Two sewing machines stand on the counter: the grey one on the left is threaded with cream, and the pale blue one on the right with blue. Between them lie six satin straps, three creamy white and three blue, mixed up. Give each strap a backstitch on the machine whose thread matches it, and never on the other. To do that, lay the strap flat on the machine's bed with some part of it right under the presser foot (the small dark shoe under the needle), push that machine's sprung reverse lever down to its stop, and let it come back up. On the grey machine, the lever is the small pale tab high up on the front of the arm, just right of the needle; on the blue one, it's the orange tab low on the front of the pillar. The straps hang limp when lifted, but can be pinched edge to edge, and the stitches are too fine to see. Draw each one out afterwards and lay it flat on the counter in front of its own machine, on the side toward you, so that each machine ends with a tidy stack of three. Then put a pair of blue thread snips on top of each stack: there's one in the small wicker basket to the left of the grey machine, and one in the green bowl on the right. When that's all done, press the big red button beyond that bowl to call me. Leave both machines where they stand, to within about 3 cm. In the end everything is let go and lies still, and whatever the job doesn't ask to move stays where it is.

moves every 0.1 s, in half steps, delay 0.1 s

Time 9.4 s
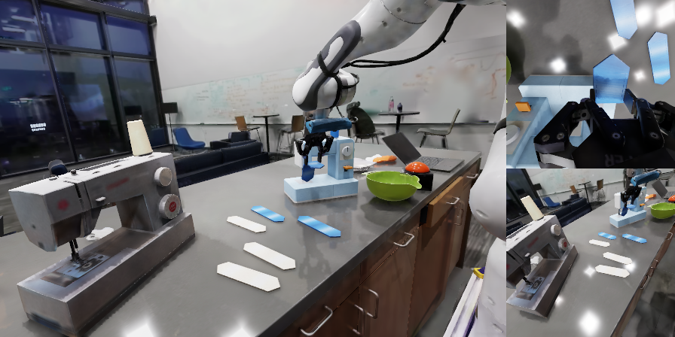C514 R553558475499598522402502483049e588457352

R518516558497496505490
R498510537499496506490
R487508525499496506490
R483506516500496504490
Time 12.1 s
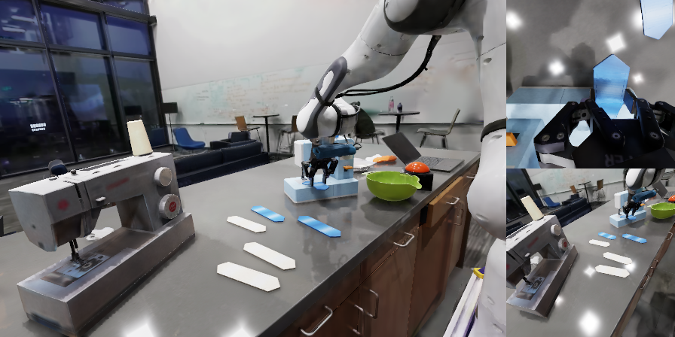C514 R558581480497598519402501481049e583463365

R484518563
R484514575
R487516574
R490518569
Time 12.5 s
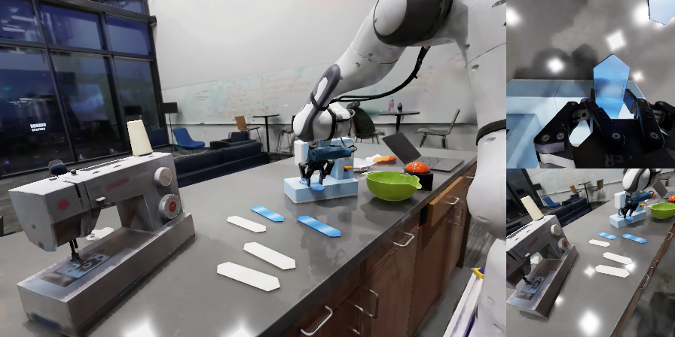C514 R556583487496598521402500481049e581467370

R495516558
R497514547
R497510531
R498506518
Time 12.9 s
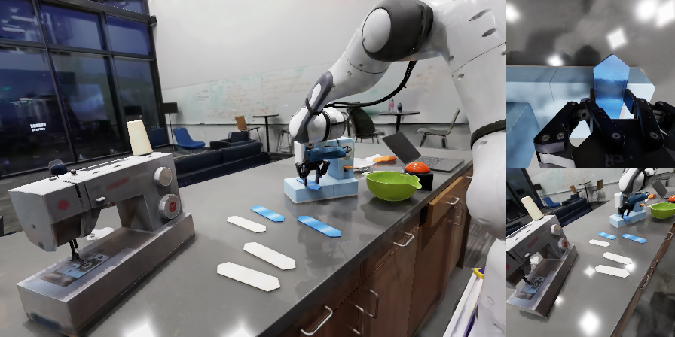C514 R555585495497597522402501481049e579471375

R500504507
R502502504
hold
hold
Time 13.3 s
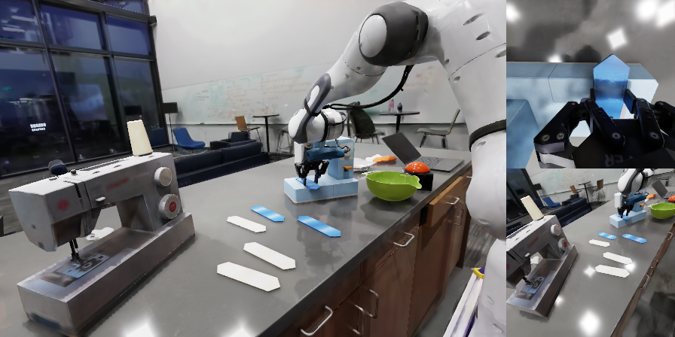C514 R555585496497598522402501481049e579473377

hold
R497502498499502502523
R497502498499502502523
R497498498499502502523
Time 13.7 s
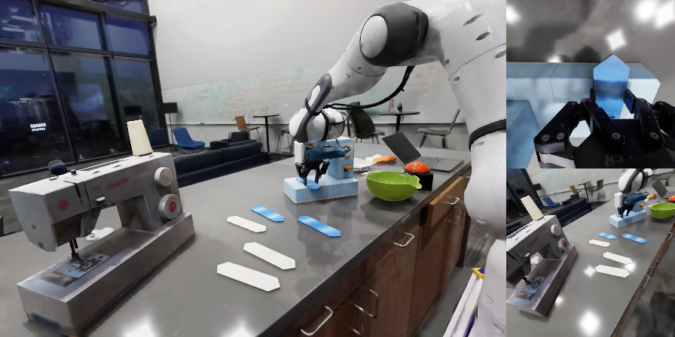C514 R555586497496598521402500481053e579473377

R498496499500502500516
R502484497502500501506
R503476492
R516450486506502501500
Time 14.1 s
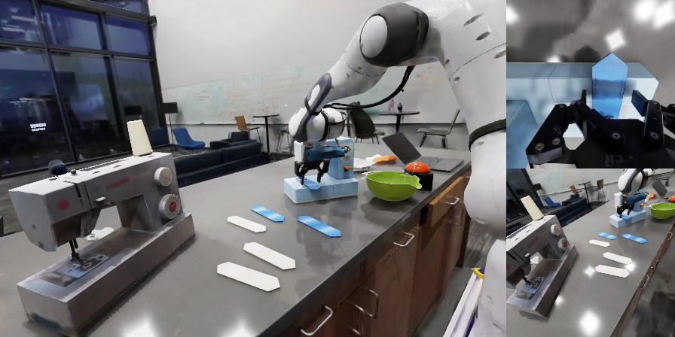C514 R555585497496598521402500482072e580473377

R527426479511502502500
R561412481513502501500
R593410480515500502500
R626418486518500502500
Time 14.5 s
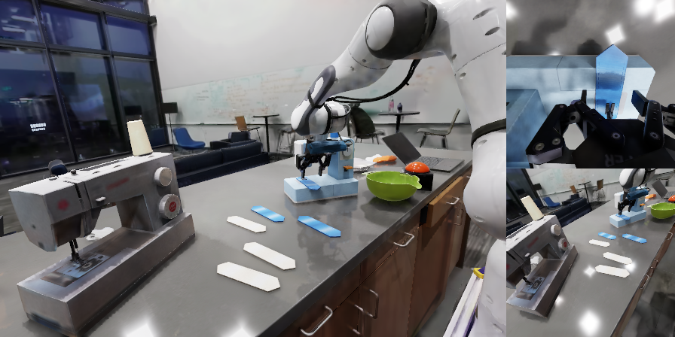C514 R558577498495597524402499482072e582470374

R645430493520500503500
R639456504515500502500
R626480510511500502500
R589504512509500501500
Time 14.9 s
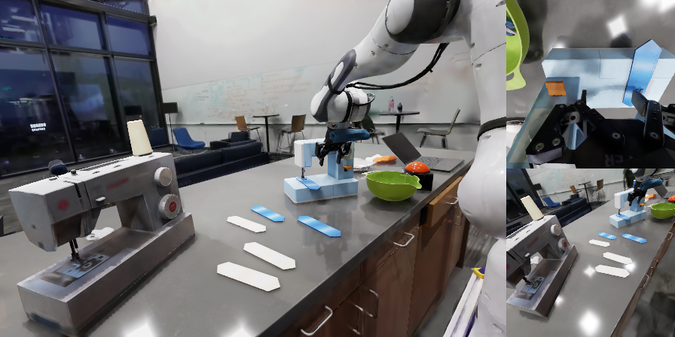C514 R578567500493595530402499482072e589465369

R558518512507500500500
R528528512506500499500
R509534512506500499500
R503534511507500497500
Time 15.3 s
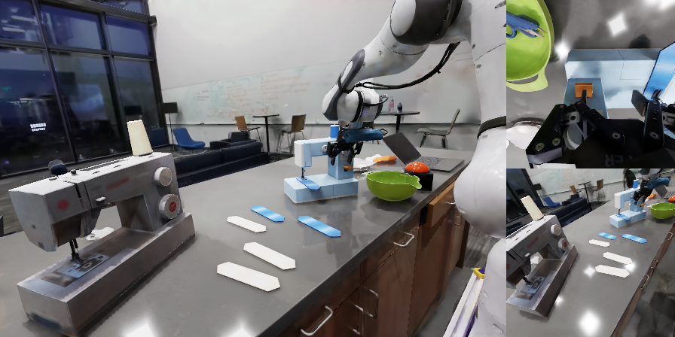C514 R587569501493595531402498483072e591466370

R503530511507500497500
R502526508507500497500
R500524507506500499500
R501524506506500499500
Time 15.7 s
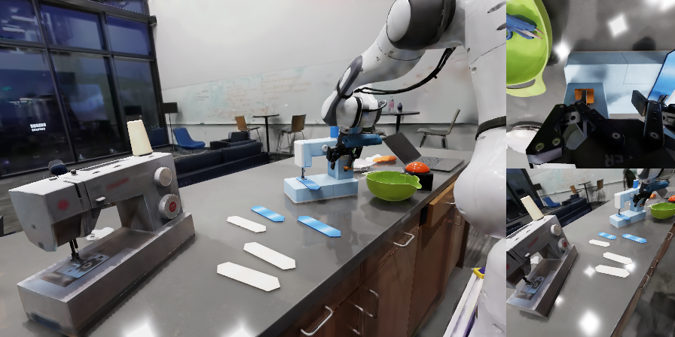C514 R588573502493595531402498483072e591467372

R501530506506500499500
R501534506506500499500
R501536506506500499500
R501530506507500497500
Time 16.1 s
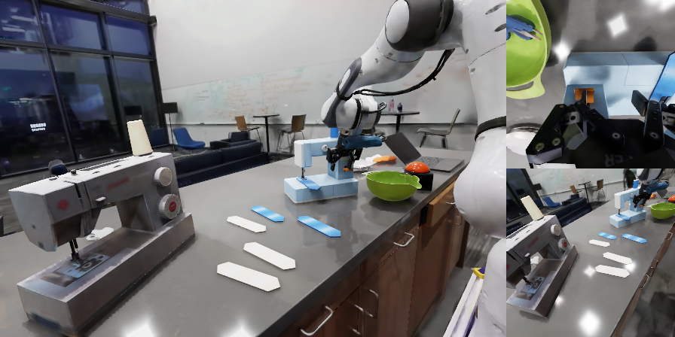C514 R587575502493595531402498483072e591468373

R501524503507500497500
R501518503507500497500
R503516499
R501516498
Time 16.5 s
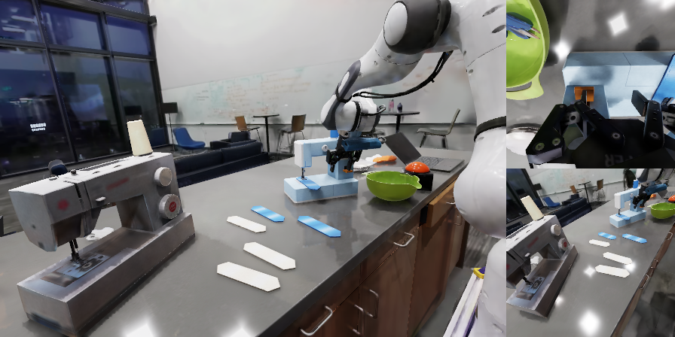C514 R587576503493595531402498483072e591468374

R501518498
R502518497
R501514494
R501514491
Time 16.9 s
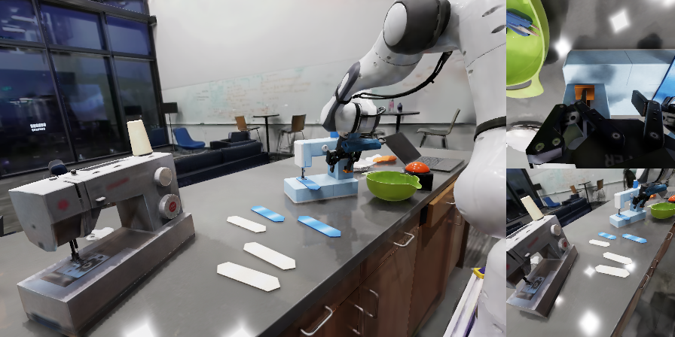C514 R587576504493594534402499483072e590468374

R502514489
R502514489
R502514489
R502514489
R500502488
R501492487496500500500
R502468482494500499500
R501444479491500499500
R486436473489500498500
R471436468488500497500
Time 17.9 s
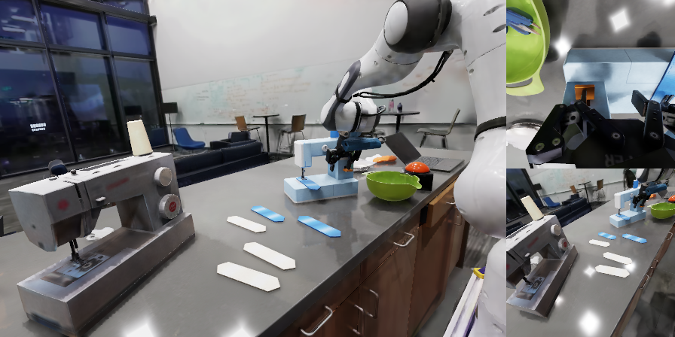C514 R587574504493594534402499482072e590468373

R435458460486500496500
R407476457484502495500
R383498461483504494507
R370514467483504494507
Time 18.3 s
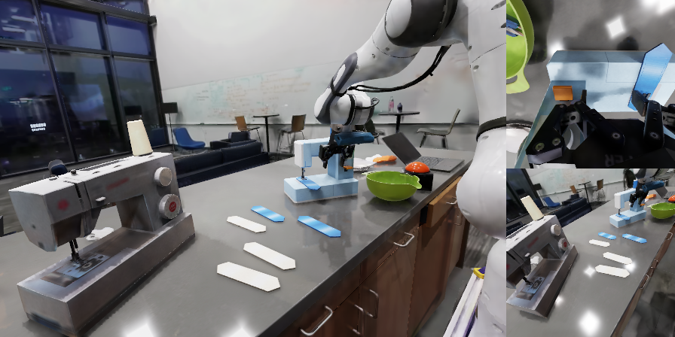C514 R576571499492596528402498480073e588466371

R387518477485504493505
R409522491486504492500
R451530507491506492500
R478536520494506491500
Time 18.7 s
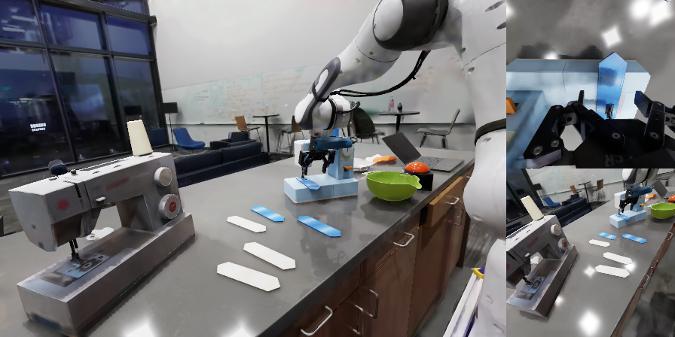C514 R557576494492597522402497480079e582468372

R501534522497506493500
R508532521499506494500
R509520520500506496500
R509510520502506497500
